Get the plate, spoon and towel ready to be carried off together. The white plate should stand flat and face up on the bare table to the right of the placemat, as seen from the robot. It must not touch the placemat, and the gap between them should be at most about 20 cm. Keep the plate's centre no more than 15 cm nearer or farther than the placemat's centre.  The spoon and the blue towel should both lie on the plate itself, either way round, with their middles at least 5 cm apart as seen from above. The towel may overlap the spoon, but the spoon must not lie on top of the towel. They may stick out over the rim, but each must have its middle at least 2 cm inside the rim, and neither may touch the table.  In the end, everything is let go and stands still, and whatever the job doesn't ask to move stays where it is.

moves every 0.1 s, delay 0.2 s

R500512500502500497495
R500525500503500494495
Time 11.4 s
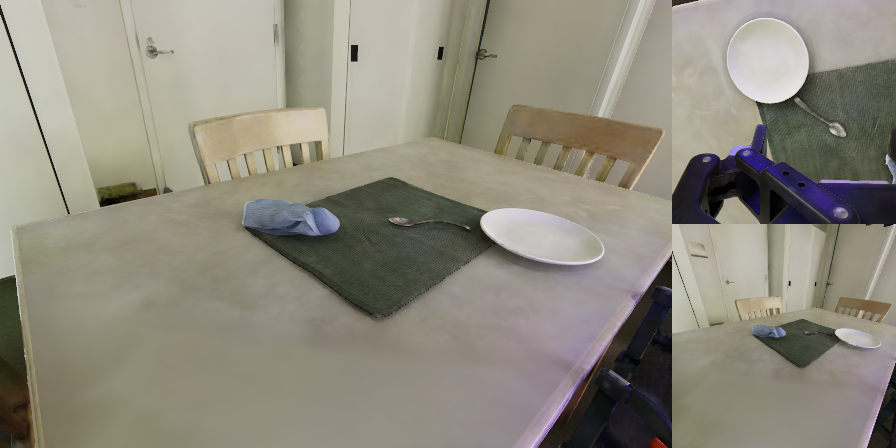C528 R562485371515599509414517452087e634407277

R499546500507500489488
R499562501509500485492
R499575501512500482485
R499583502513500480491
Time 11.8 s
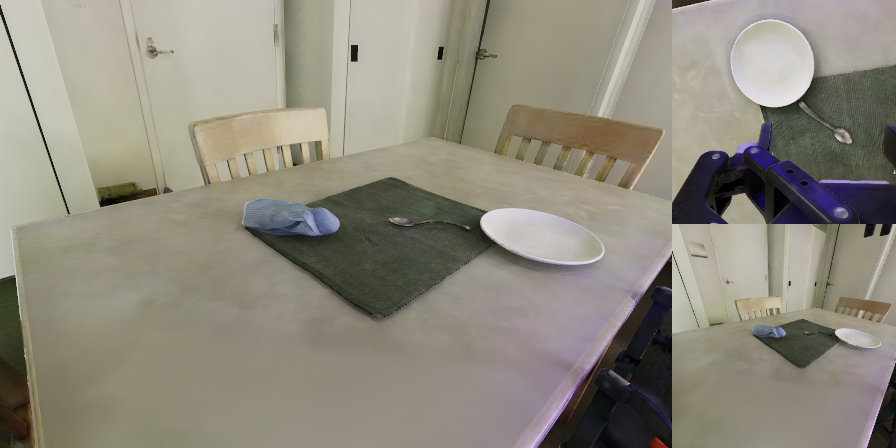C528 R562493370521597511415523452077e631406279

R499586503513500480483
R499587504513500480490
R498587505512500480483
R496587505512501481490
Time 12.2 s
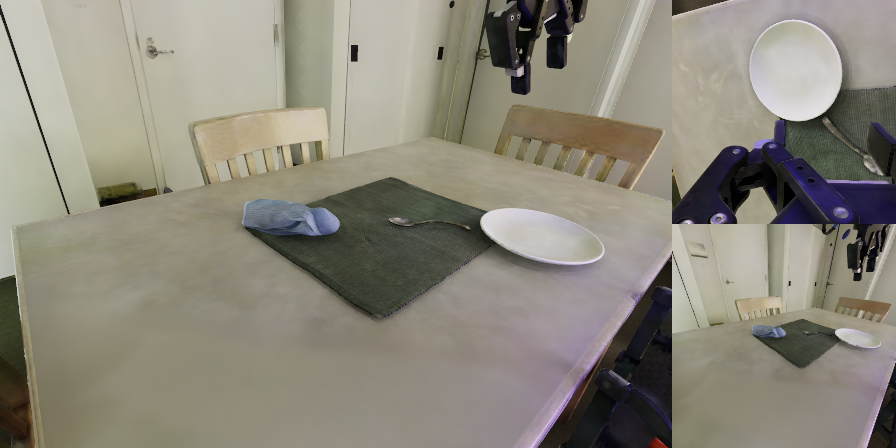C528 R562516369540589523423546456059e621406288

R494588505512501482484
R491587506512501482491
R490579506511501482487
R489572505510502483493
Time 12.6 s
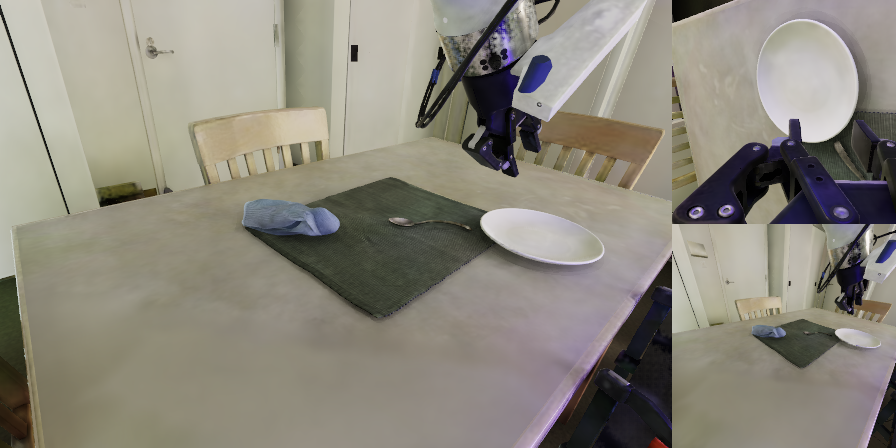C528 R564542369557575533435566462039e604410307

R489556506509502487492
R491542508508502490500
R493523509506501493500
R495508510505501496500
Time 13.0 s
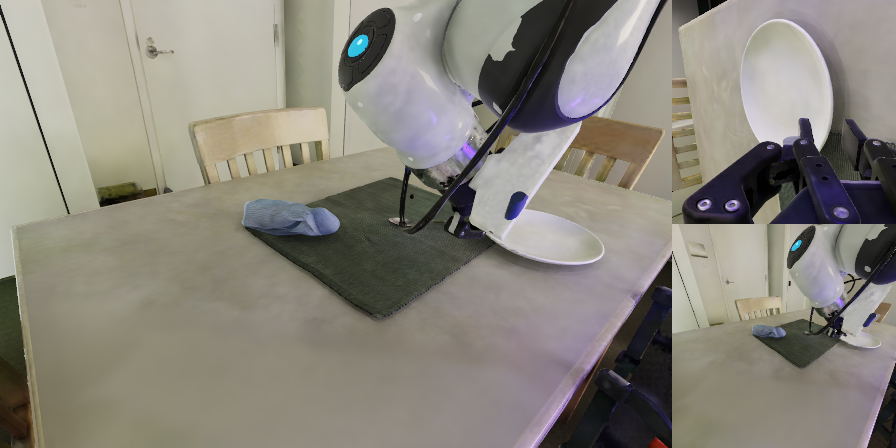C528 R563563368568563538447578467027e587422325

R496499509504500498500
R497494508504500499500
R498494507504500499500
R499494506503500499500
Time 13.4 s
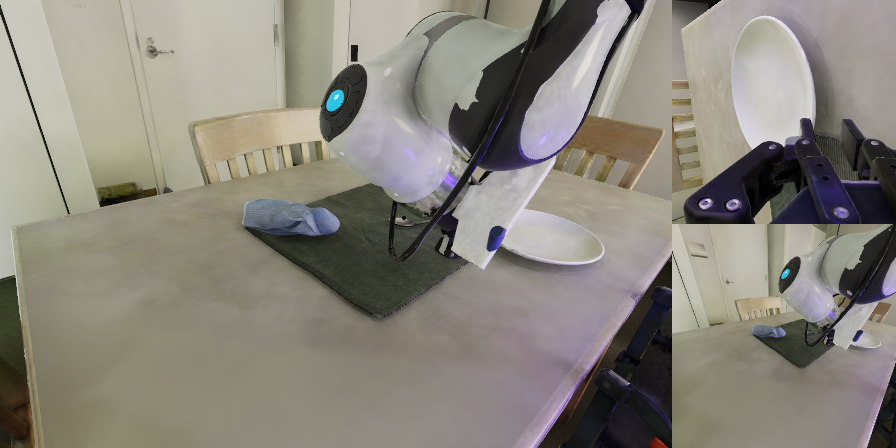C528 R562568368571559539449580469026e581429330

R499496505
R500498503
R500499502
hold
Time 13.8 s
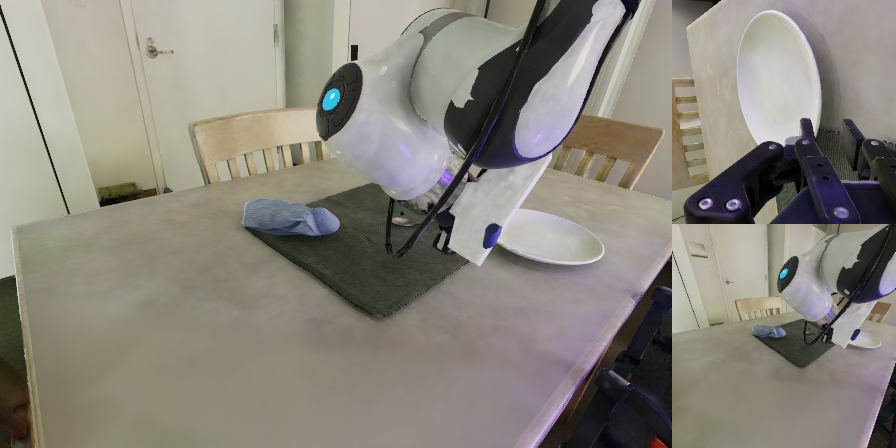C528 R561567370571558540450581471026e581429330

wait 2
R506510503
R511519507
R517528510
R520536511
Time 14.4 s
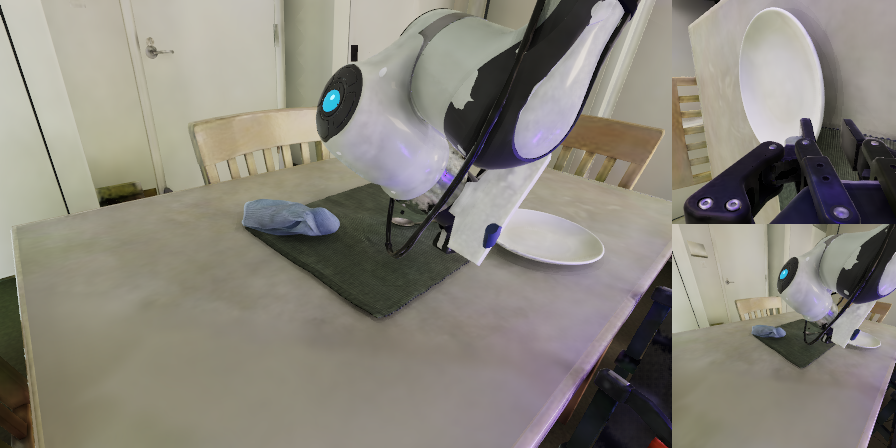C528 R562567371571557541450582472026e580429330

R522533511
R524528510
R523519509
R522513508498500502500
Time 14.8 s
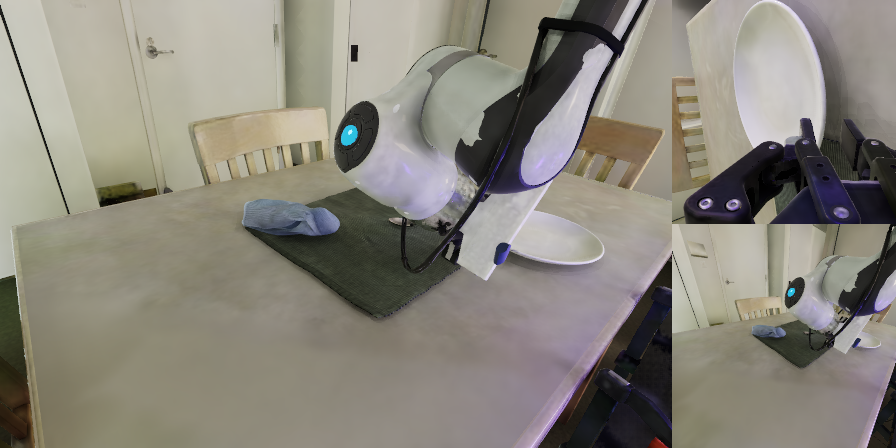C528 R568574375572555542452583473026e579433333

R518509505498500503500
R515508503498500503500
R510507499498500503500
R507505497498500503500
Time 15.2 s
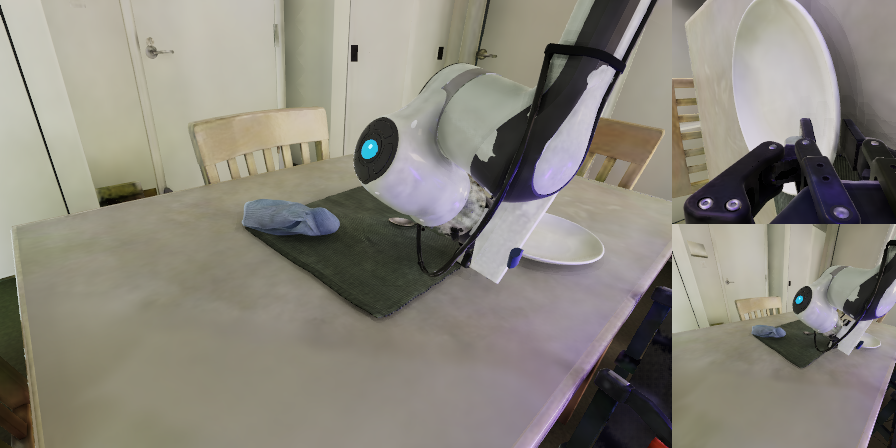C528 R574577379573555542452584473026e579434336

R504505496498500503500
R503504495498500503500
R503504496498500503500
R503504496498500503500
R503503496498500503500
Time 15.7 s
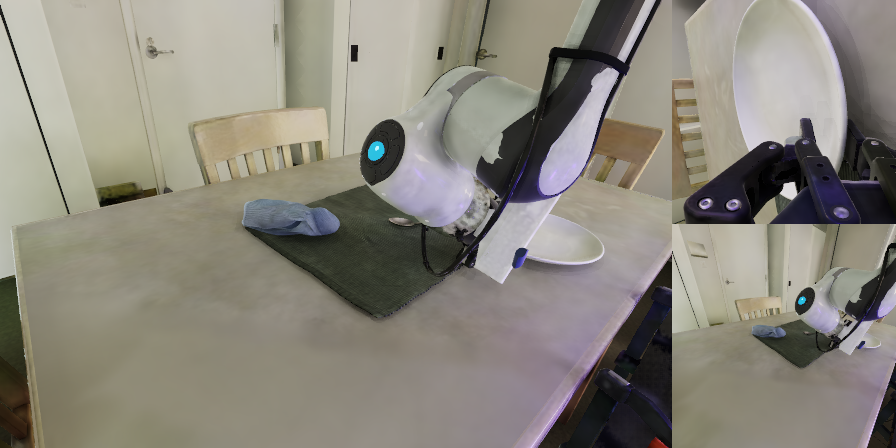C528 R575578380572555542452584473026e580434336

R503501497
R502501497499500501474
R502501497499500501474
R501500498499500500477
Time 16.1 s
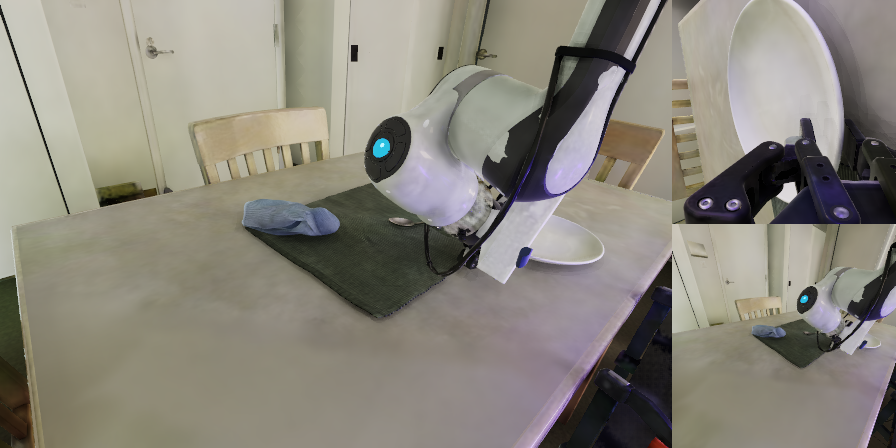C528 R575578379571557541451582472024e581434336

R500498499500500500487
R499497500500500500493
R499497500500500500493
R499498500500500500493
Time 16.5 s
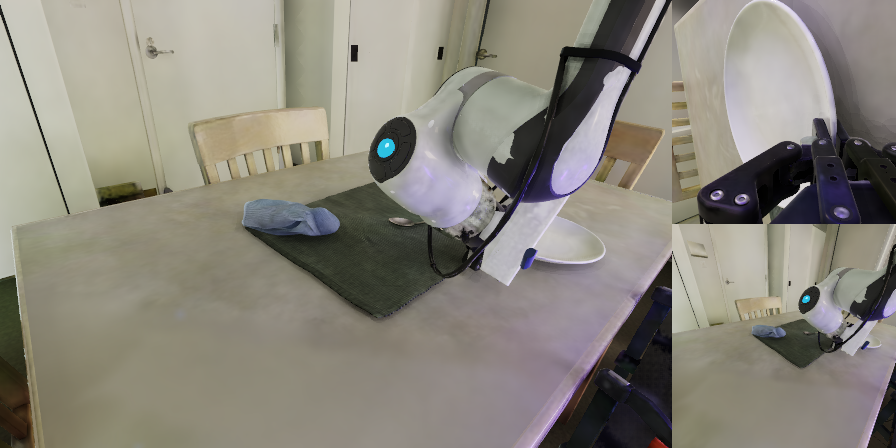C528 R576579379571558541450582471007e581434336

R499498500
hold
hold
hold
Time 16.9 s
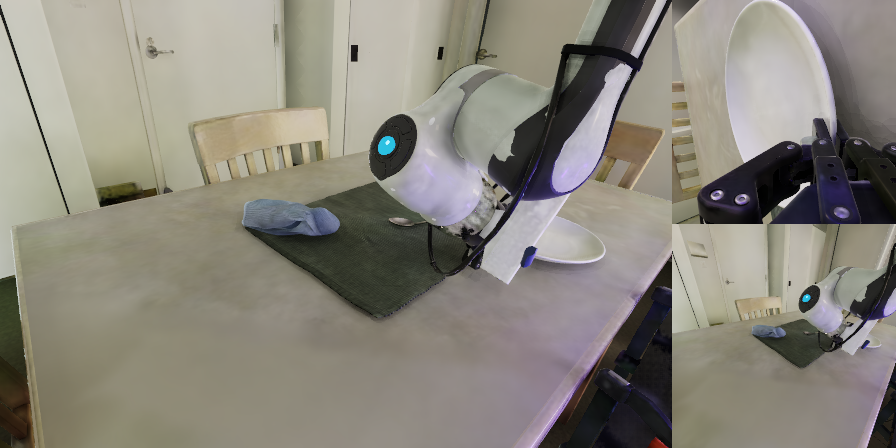C528 R576579379571558540450582471007e582433336

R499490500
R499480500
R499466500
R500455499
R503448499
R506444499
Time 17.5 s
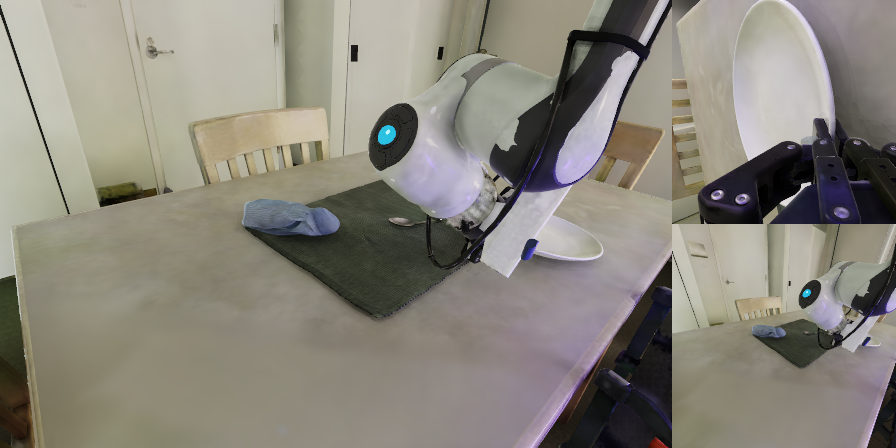C528 R575575379570559541449581472006e583430334

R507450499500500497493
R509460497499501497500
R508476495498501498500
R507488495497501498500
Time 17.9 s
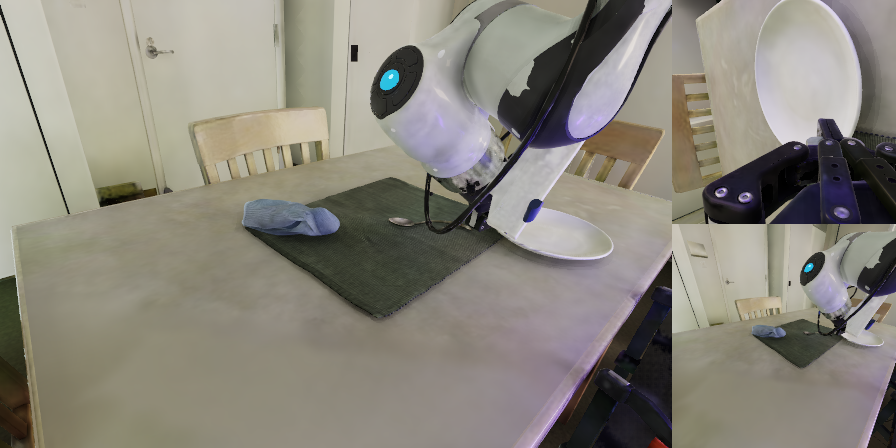C528 R574561380569558543449582473000e589423328

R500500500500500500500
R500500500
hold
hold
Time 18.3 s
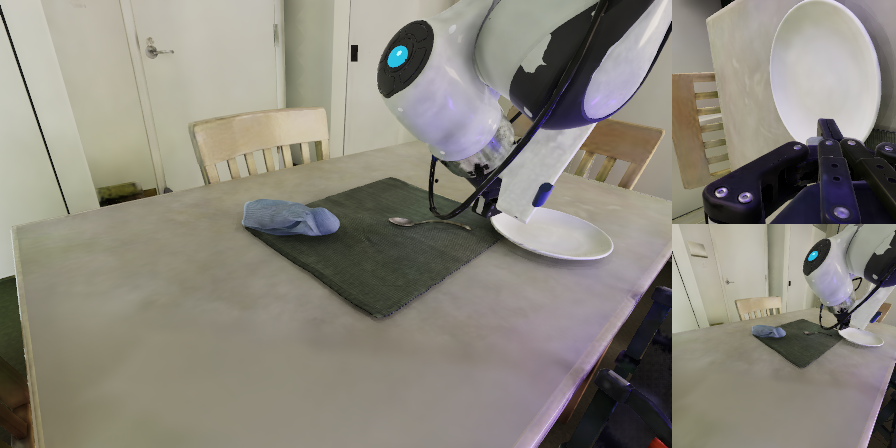C528 R575557380569557543449582473000e591419325

R494507496499500500514
R489514492499501499509
R483521487498501499518
R479529484498502499509
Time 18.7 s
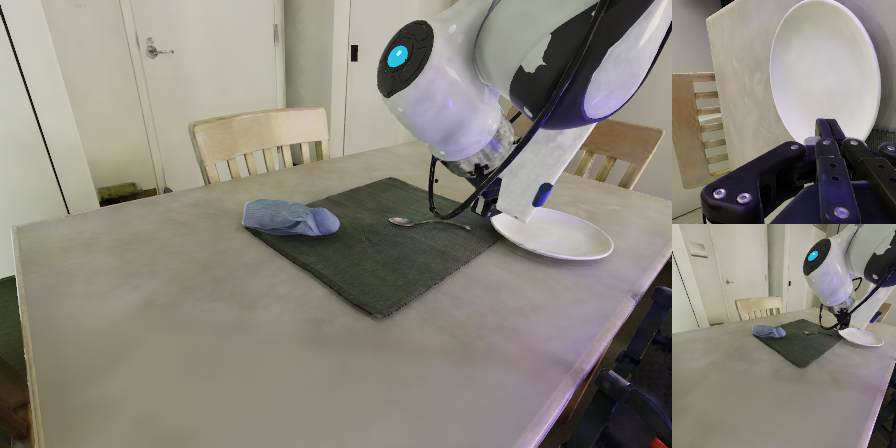C528 R575557380569557544449582473007e591420325

R479529485498503498515
R481527487498504498506
R486520492498504498500
R491513495499504498500
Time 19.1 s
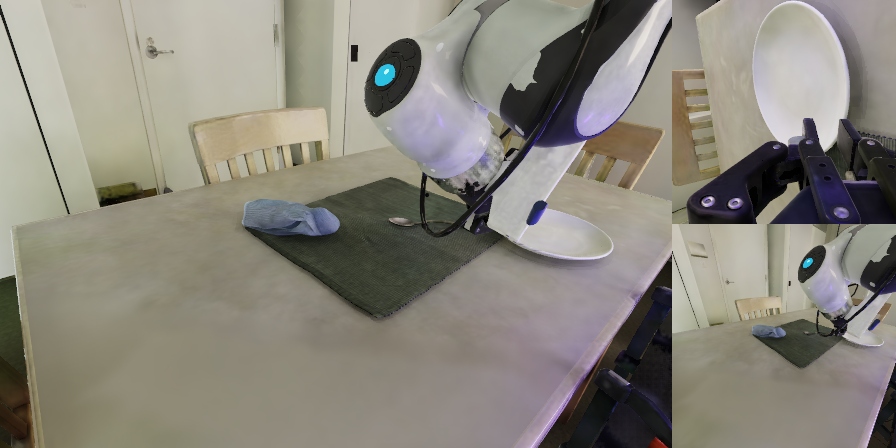C528 R571561376568558544450581471022e588422326

R495508497499504498500
R497505497500504498500
R497504497500503498500
R497504497500503498500
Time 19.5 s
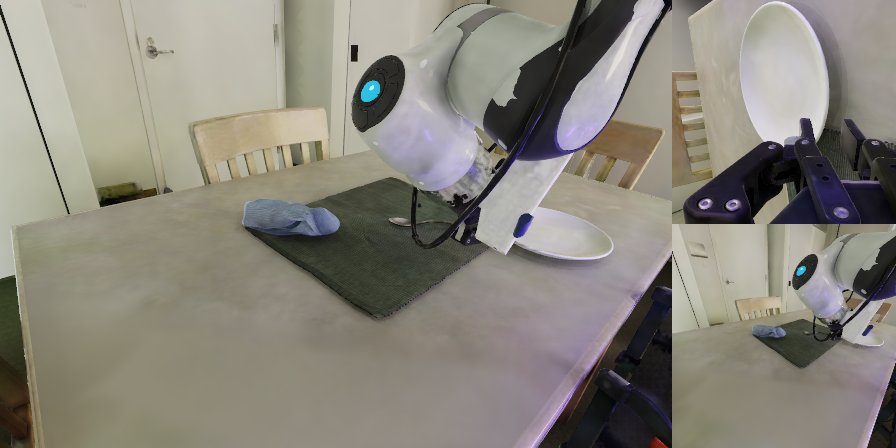C528 R568565375569559543450581470026e585425328

R497504498
R498504499
R499503500
hold
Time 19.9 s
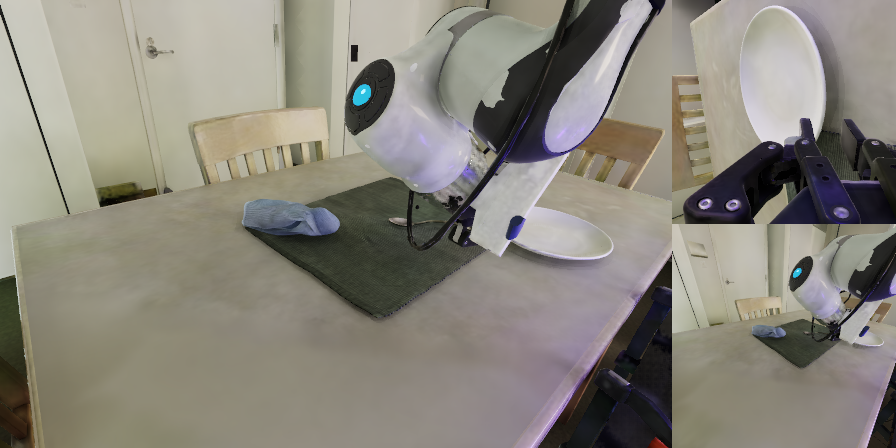C528 R568566374570558541450582471026e584426329

R501500502
R502499502
R501498501
hold
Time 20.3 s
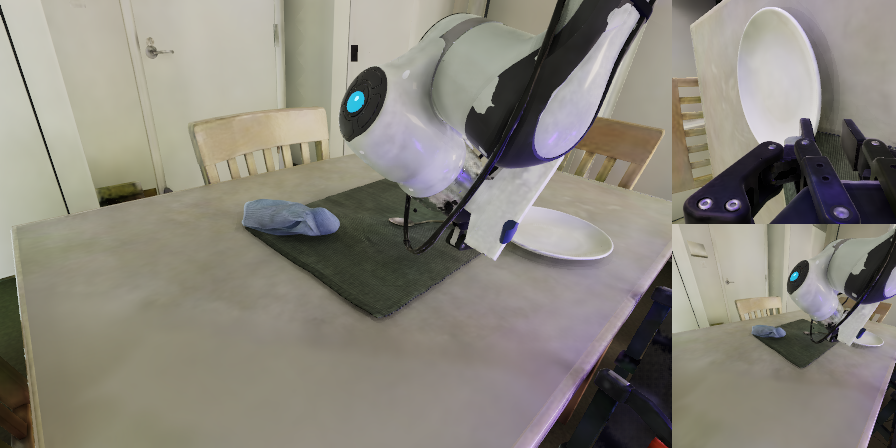C528 R567567374571557541450582471026e583427330

hold
hold
hold
hold
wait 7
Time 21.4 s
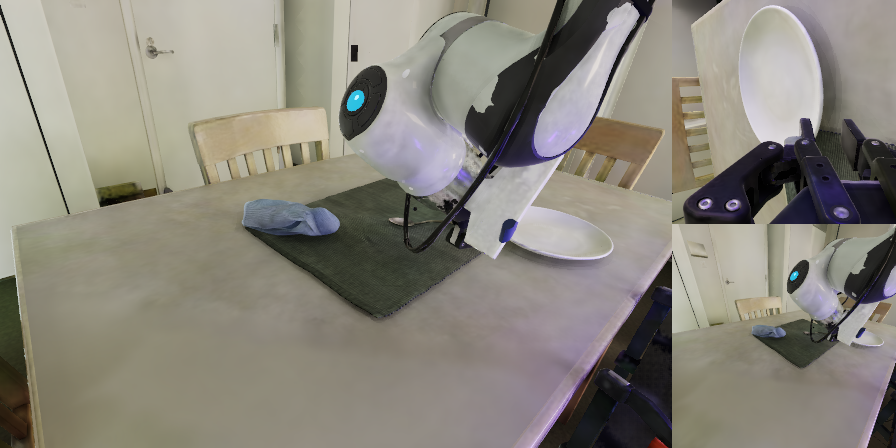C528 R567566374571557541450582472026e583427329

R502501499
R502501499
hold
hold
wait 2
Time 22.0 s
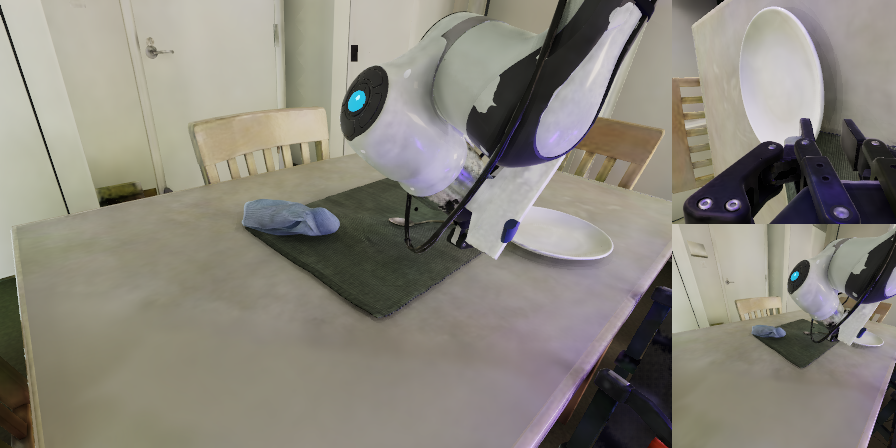C528 R568566374571557541451582472026e583427329

hold
R505510503
R511519507
R517527511
R520534514
R521532516
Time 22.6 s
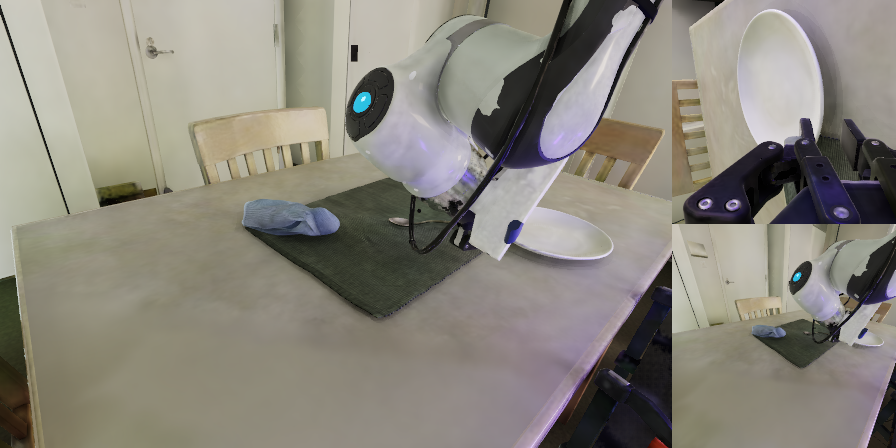C528 R570568375571558540450582471026e583427330

R522529516
R520522516
R518517516
R515513514
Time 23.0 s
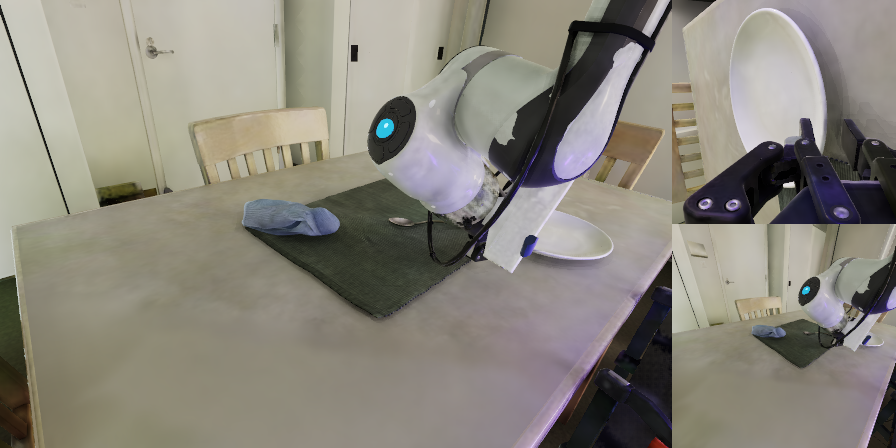C528 R577575378572558540450582471026e582430333

R512511512
R507509508
R503508506
R500507504
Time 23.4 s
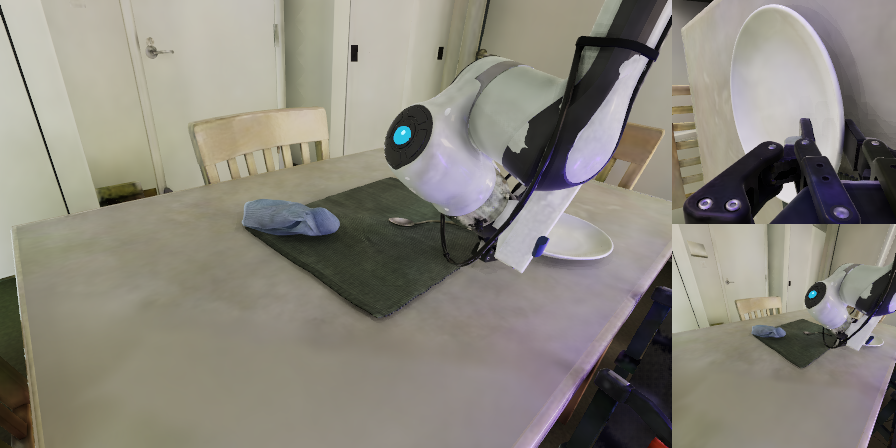C528 R582576381572558539450582471026e583431335

R499507504
R499507504
R500507503
R500506502
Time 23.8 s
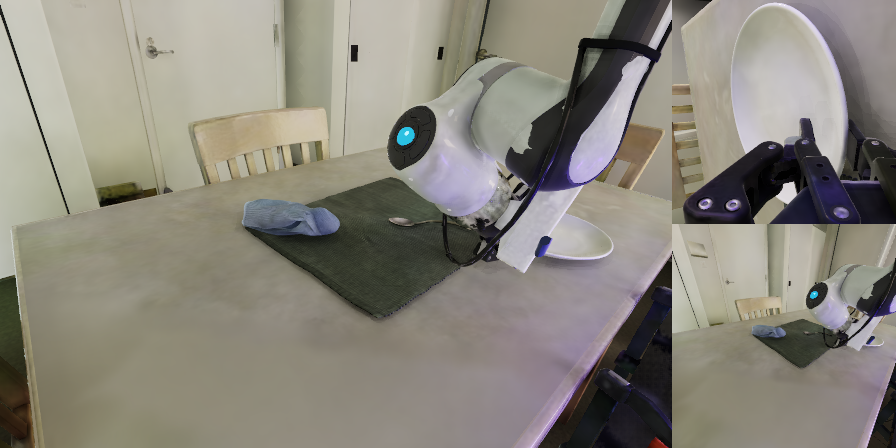C528 R582577382571558540450582471026e583431335

R499504501
R498502500
R497501500
R497501501
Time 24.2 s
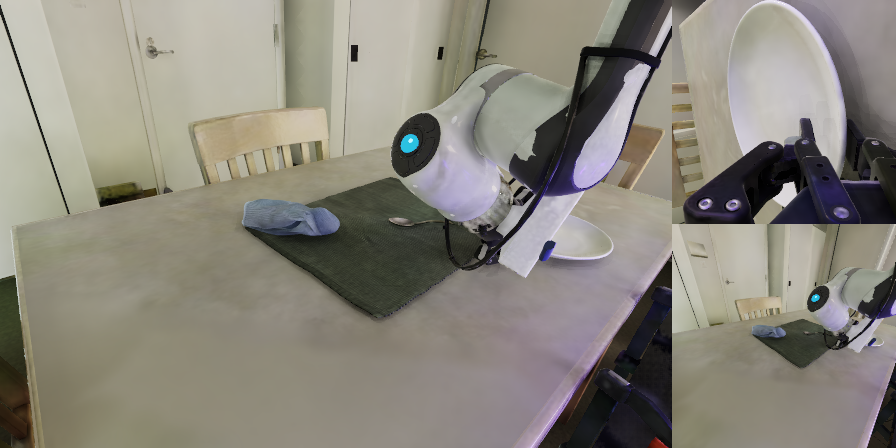C528 R583578382571557541450582471026e583432336

R497501500
R497501500500500500473
R497501500500500500473
R497500501500500500476
R498499502500500500486
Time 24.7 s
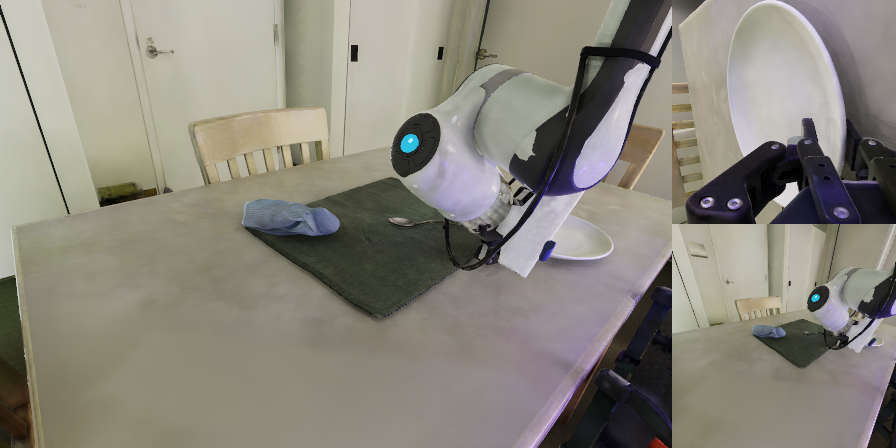C528 R583578382571557541450582471023e583432337

R499499502500500500492
R499499502500500500492
R499499501500500500492
hold
